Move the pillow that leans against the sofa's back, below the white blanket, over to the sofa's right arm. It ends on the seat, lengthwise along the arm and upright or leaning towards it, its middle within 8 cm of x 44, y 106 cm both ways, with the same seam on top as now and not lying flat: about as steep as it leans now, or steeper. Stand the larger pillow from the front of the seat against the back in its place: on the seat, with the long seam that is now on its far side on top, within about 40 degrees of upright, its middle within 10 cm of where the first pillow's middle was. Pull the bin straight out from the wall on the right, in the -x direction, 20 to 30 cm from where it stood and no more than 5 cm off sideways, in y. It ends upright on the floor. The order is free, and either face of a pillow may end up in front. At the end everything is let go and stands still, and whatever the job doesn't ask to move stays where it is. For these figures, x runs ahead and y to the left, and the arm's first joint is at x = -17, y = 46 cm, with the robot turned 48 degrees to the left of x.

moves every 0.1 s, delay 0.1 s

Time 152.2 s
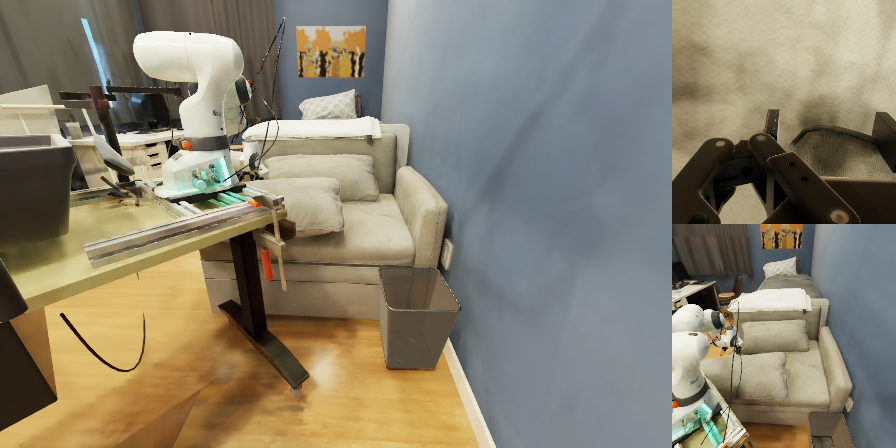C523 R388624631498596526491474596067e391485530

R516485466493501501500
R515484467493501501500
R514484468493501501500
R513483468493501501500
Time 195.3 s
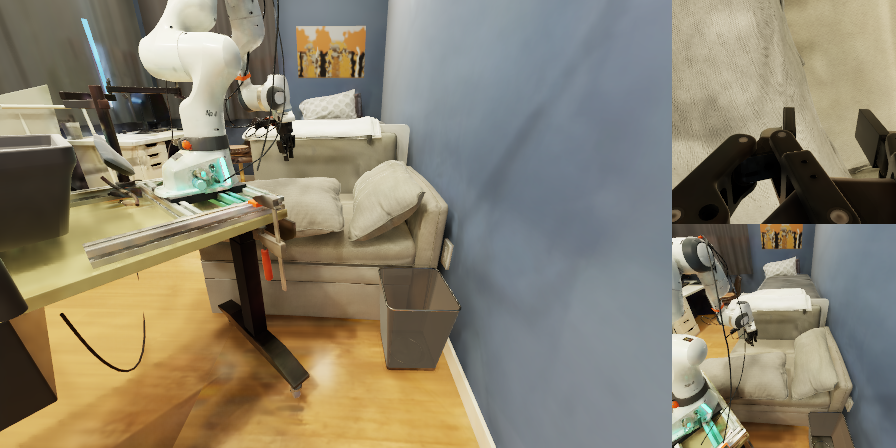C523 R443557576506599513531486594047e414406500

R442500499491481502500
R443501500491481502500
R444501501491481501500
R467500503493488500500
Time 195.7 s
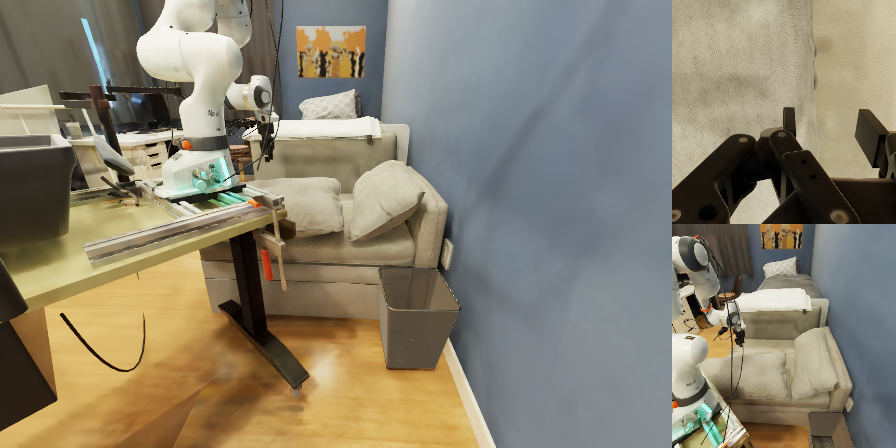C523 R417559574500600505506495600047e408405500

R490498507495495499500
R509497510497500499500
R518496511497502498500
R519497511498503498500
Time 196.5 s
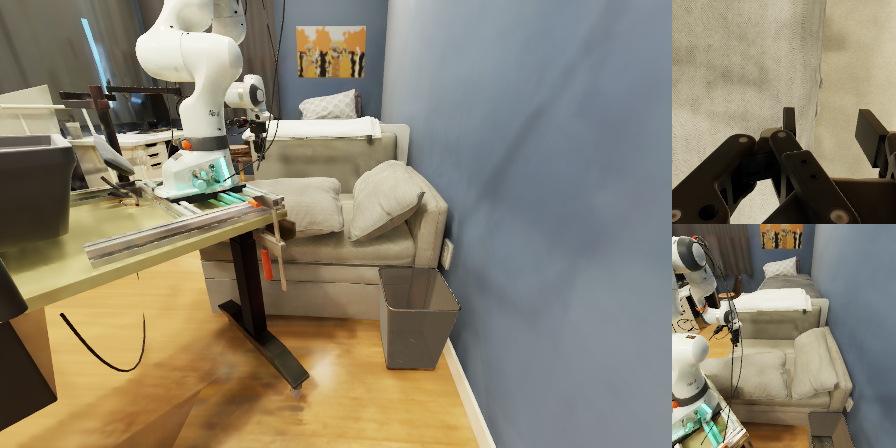C523 R411558575499600501497499600047e406405500

R500504502
R497505500
R497504500
R497503500
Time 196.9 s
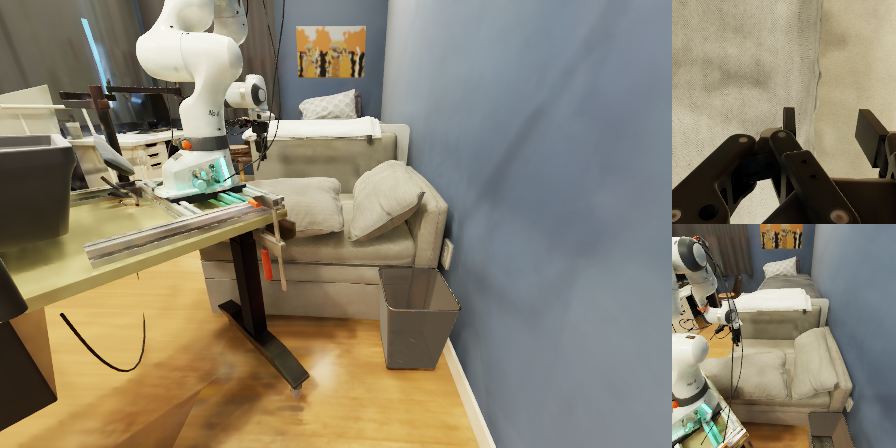C523 R412558575500600500499500600047e406405500

R497501501
R498500501
R498499501
hold
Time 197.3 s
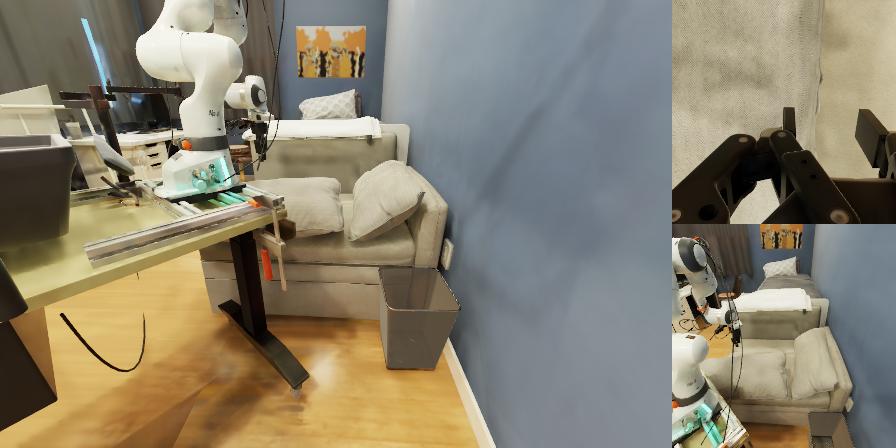C523 R412559575500600500499500600047e406406501

hold
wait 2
R502514502
R502529503500499500500
R503533502
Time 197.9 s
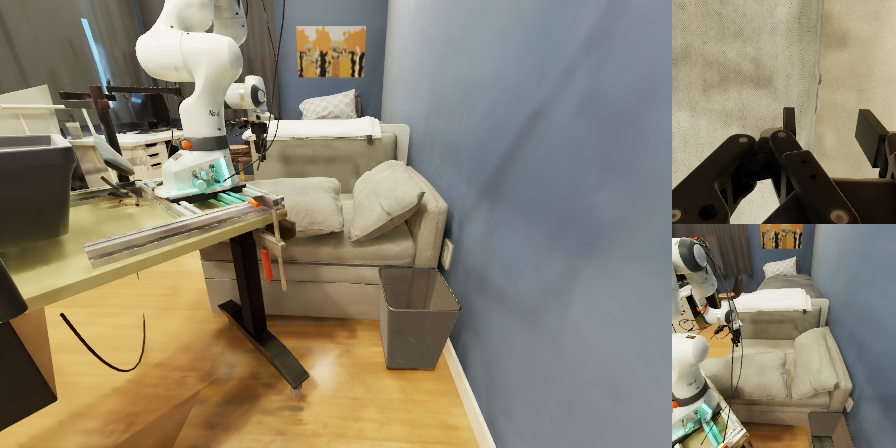C523 R411560575500600500499500600047e406406502

R503542504500498500500
R503547506
R502540506
R502540506501497502500
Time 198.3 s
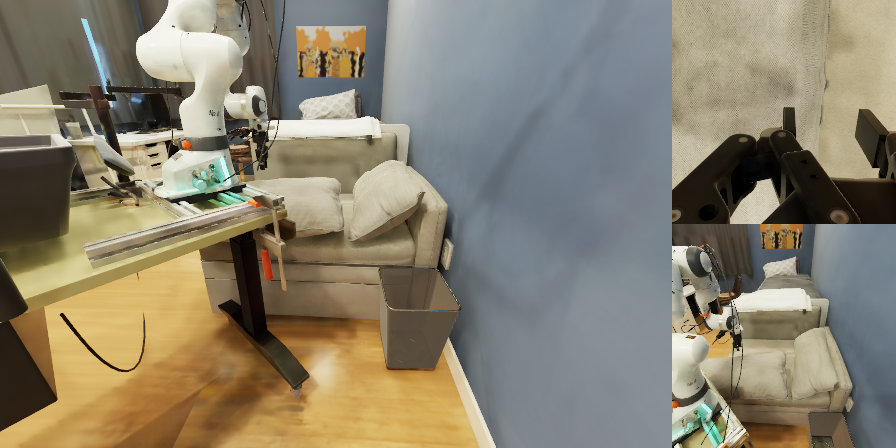C523 R412570575501600500498500600047e406412509

R502539507501497502500
R503529506501497502500
R502526505
R501524505
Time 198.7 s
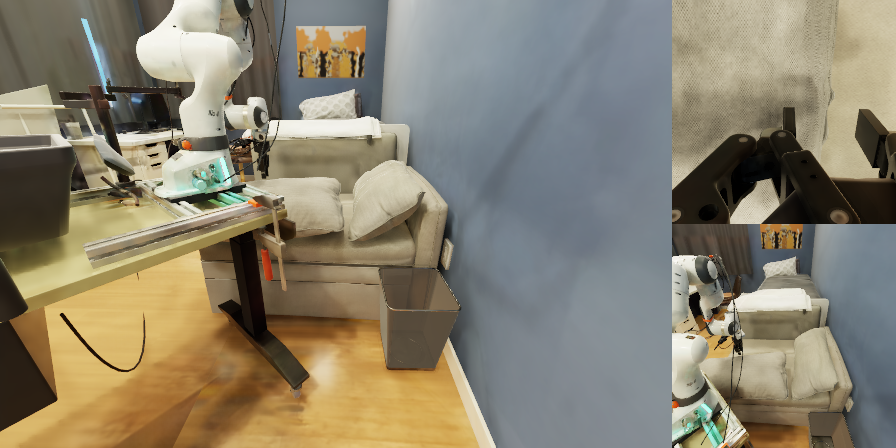C523 R413580576501600500497500600047e406419515

R500523504
R500522504
R501520503
R501514503
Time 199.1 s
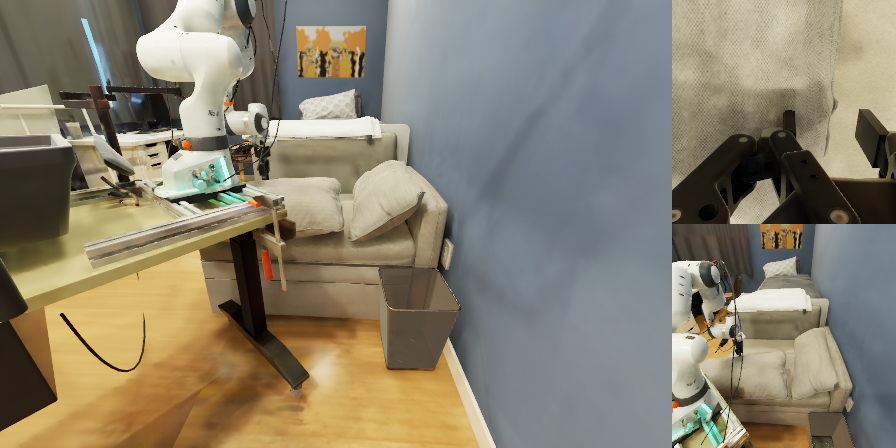C523 R412586576501600500496501600047e406424519

R501512503
R501511503
R500511503
R500512502
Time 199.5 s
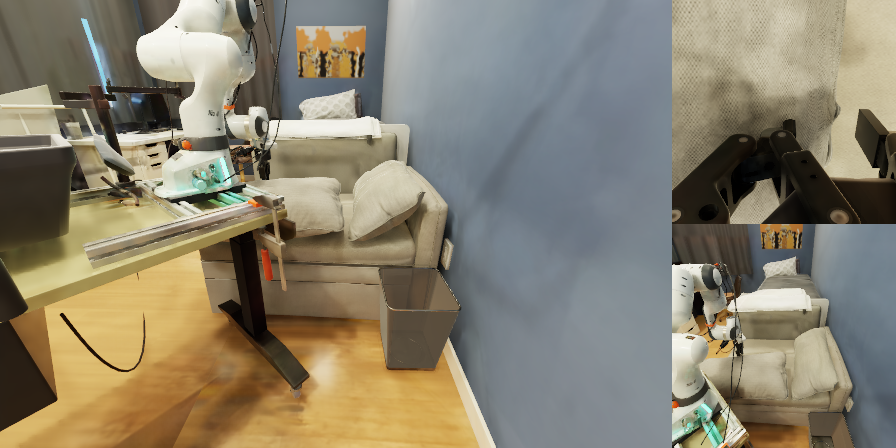C523 R413589576501600500496501600047e406427520

R500512502
R501510502
R501507502
R501504502
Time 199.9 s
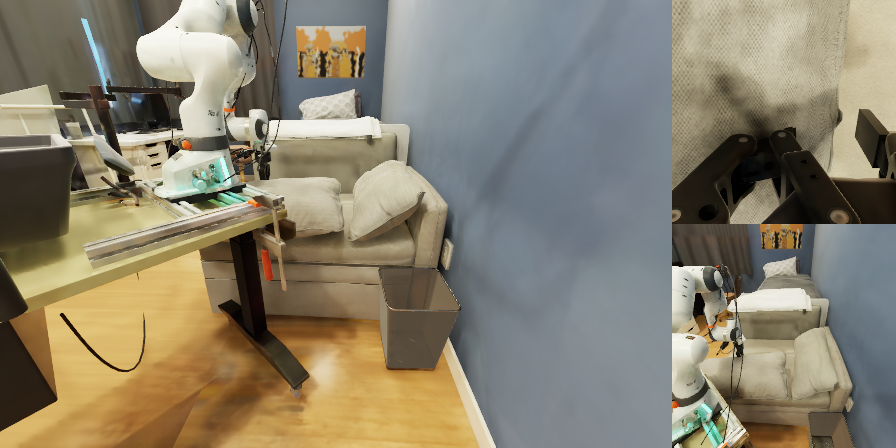C523 R413592576501600500496501600047e407429522

R500502502
R500502502
R501502501
R501502501
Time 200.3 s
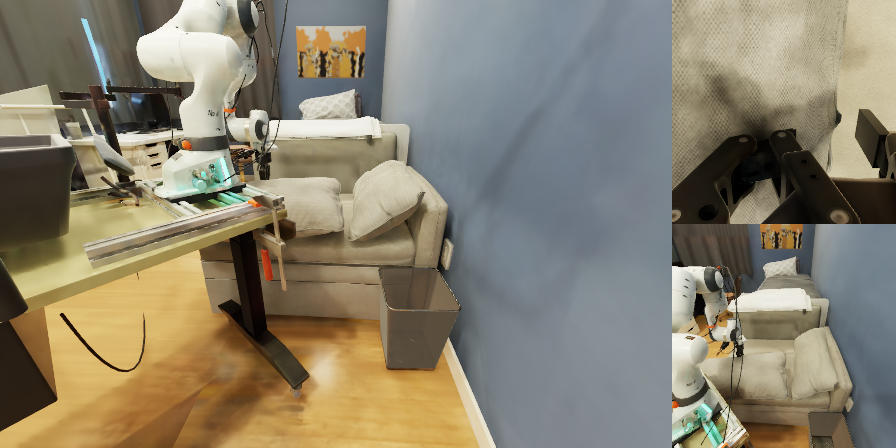C523 R413592577500600500496500600047e407429522

hold
hold
hold
hold
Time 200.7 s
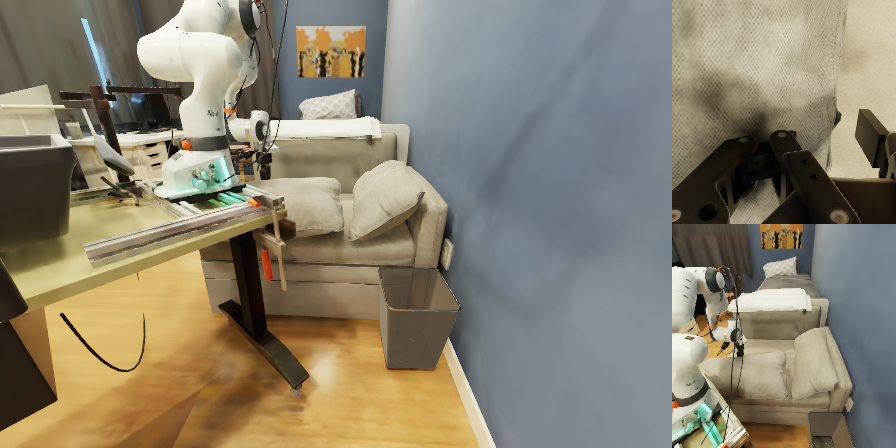C523 R413593577500600500495500600047e408430522

hold
R500499499500501500460
R500499499500501500460
R500499499500500500460
